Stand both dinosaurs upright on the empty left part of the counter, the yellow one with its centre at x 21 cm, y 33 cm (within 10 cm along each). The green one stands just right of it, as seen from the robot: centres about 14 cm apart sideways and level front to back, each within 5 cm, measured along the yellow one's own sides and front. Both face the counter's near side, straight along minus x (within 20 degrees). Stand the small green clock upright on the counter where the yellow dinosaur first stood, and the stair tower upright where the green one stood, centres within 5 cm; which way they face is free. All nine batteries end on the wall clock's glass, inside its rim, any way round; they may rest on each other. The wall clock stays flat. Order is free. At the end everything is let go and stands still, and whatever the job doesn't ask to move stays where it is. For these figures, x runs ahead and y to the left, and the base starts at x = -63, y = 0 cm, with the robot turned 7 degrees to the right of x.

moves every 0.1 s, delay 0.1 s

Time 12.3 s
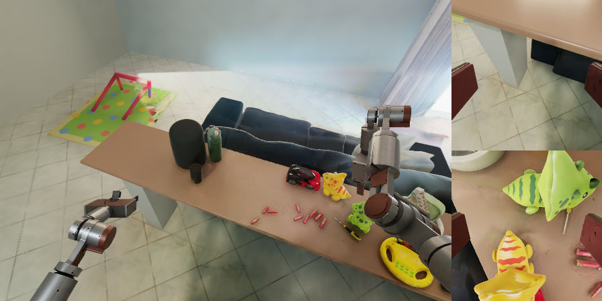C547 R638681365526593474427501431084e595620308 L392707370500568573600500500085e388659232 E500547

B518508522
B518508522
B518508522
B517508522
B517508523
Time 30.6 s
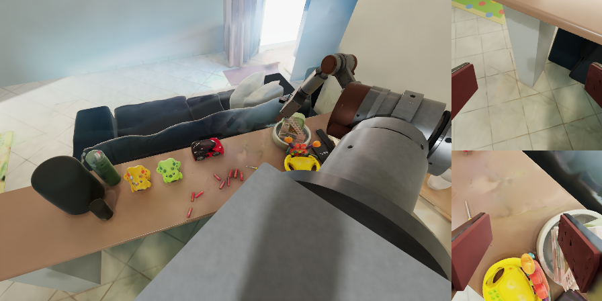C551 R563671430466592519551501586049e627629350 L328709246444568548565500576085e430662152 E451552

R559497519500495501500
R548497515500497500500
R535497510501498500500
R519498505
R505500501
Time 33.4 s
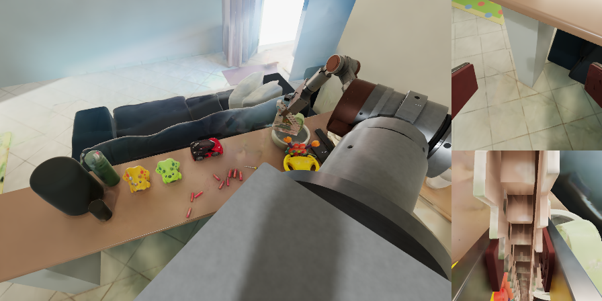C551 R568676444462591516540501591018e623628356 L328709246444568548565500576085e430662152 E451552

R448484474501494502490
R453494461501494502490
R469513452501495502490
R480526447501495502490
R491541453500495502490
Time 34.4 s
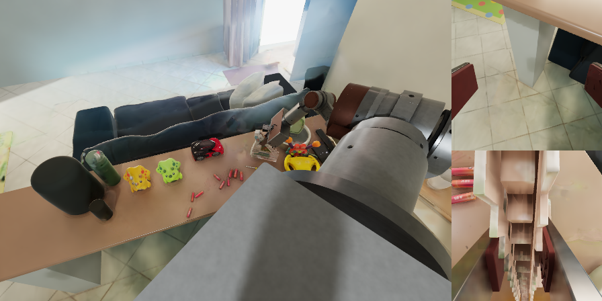C551 R544695412455588511525501597018e619642334 L328709246444568548565500576085e430662152 E451552

hold
hold
R500507501
R500515501
R500513500500501500490
R500509500
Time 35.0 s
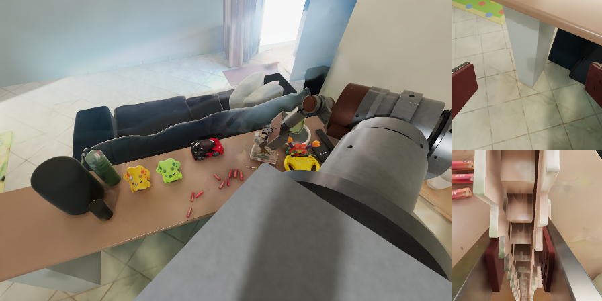C551 R544698412454588511525501597018e619643333 L328709246444568548565500576085e430662152 E451552

R500505500500501500529
R500501500500500500529
R500500500500500500518
hold
hold
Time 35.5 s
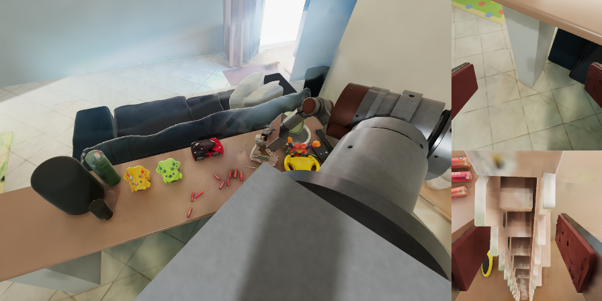C551 R544701412455588512526501597046e619643333 L328709246444568548565500576085e430662152 E451552

hold
R509484498
R517469496
R531466511499500496500
R542468527498500493500
R546474539498500491511
R546481546498500489511
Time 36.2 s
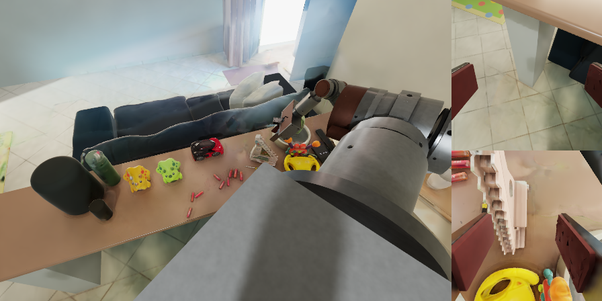C551 R559686419461591510526501597050e625634341 L328709246444568548565500576085e430662152 E451552

R545484550497500488511
R544487551497500488508
R543489553498500490506
R542491552498500491500
R534492544499501493500
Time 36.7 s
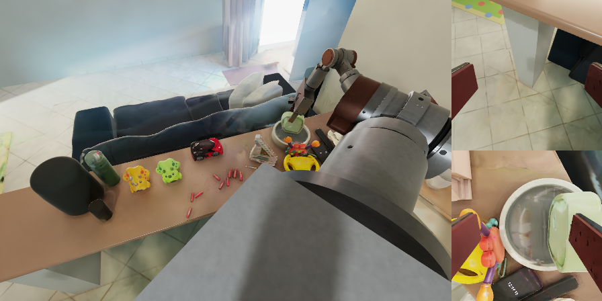C551 R583681445480598504526501597067e624620364 L328709246444568548565500576085e430662152 E451552

R524493534500501496500
R512496518
R502499504
hold
hold
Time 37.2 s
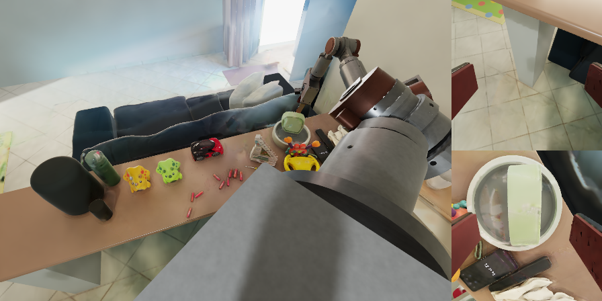C551 R592679456486599504527500596068e618615374 L328709246444568548565500576085e430662152 E451552

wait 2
R500515499
R500530499
R497538499
R494539500
R495529500
R496518500
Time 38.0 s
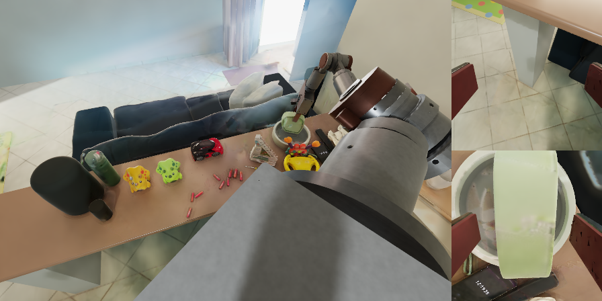C551 R591695456486599503527500596068e615620373 L328709246444568548565500576085e430662152 E451552

R498509501500500501460
R499503500500499501460
R500500500500500500460
R500500500500500500463
R500500500500500500463
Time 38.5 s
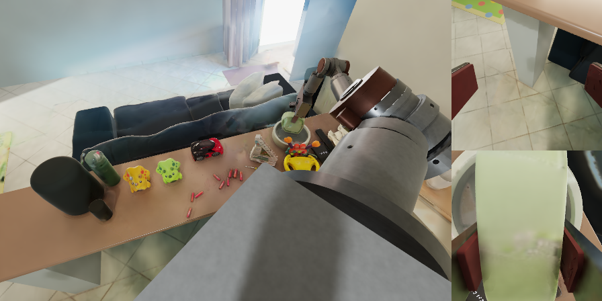C551 R590699456486599503526501597038e614621373 L328709246444568548565500576085e430662152 E451552

R500500500500500500463
R493486501500502500490
R485472501500505499490
R463476499500511499490
R442485496500517499490
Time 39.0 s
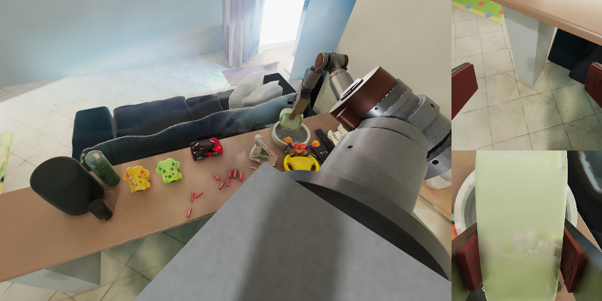C551 R585692456487599504533500594038e612622373 L328709246444568548565500576085e430662152 E451552

R435494491500520499490
R432499487500523500490
R435503482500525500490
R436506479500525500490
R438509475500524500490
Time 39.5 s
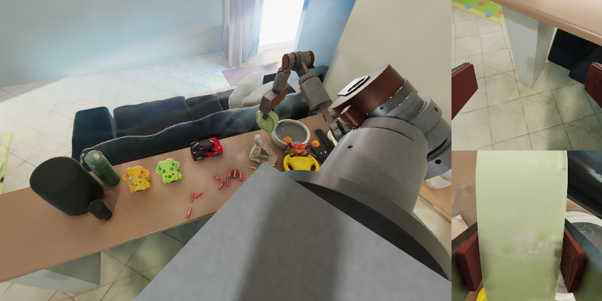C551 R551690450491599510571500571038e595633372 L328709246444568548565500576085e430662152 E451552

R438511471501524500490
R442514467501522500490
R445515464501519501490
R458517469501513501490
R471519476500508501490
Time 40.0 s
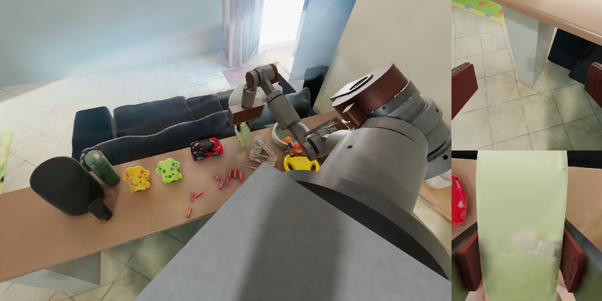C551 R521696434495599514593499536038e575645363 L328709245444568548565500576085e430662152 E451552

R487511488500504500490
R496503496
hold
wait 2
R500507500
R500515500
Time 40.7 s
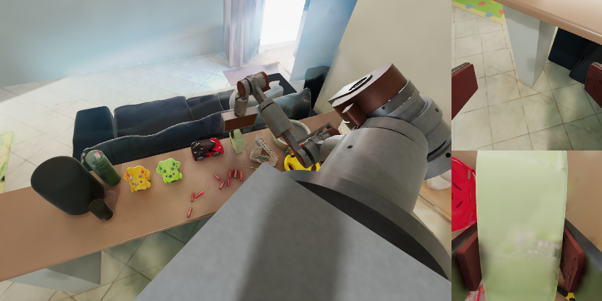C551 R516701429496599515595500531038e571648359 L328709246444568548565500576085e430662152 E451552

R500514500
R500508500
R500504500499500500531
R500502500499500500531
R500500500500500500522
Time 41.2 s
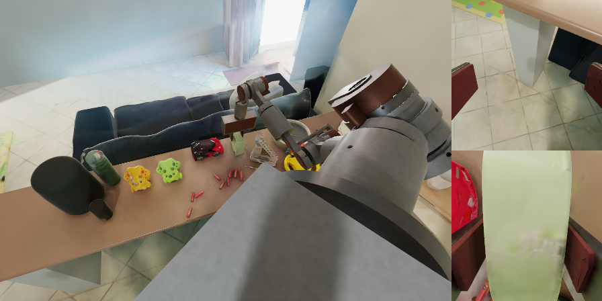C551 R516706429496599514595500530056e571648358 L328709246444568548565500576085e430662152 E451552

hold
hold
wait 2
R501484498
R502468495
R495466482499496500500
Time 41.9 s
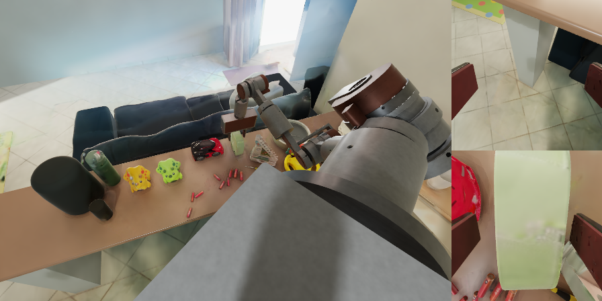C551 R516701428496599514595499531068e571648358 L328709246444568548565500576085e430662152 E451552

R488469468498492499500
R480491456497487497480
R474512449496485497480
R473524448495484497477
R472529449495483497482
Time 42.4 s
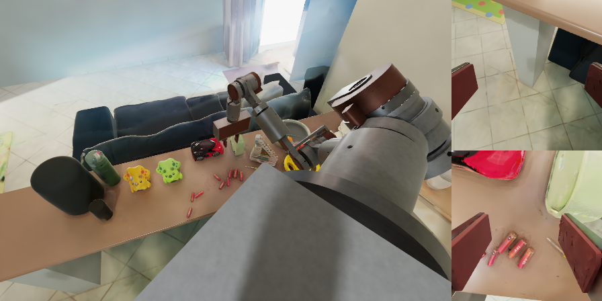C551 R507696408497600508587498549045e568650355 L328709246444568548565500576085e430662152 E451552

R473533451496485498486
R474534454496486499491
R479529463497490499500
R485521473498494499500
R492511486499497500500
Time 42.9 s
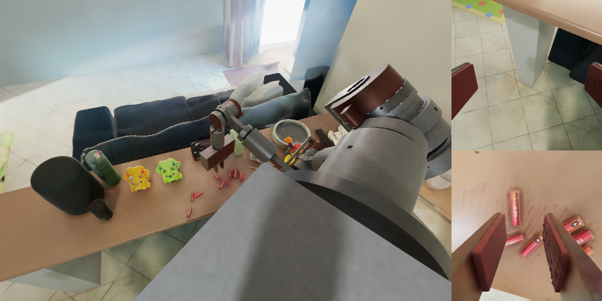C551 R494712385500600501573500568027e563655345 L328709246444568548565500576085e430662152 E451552

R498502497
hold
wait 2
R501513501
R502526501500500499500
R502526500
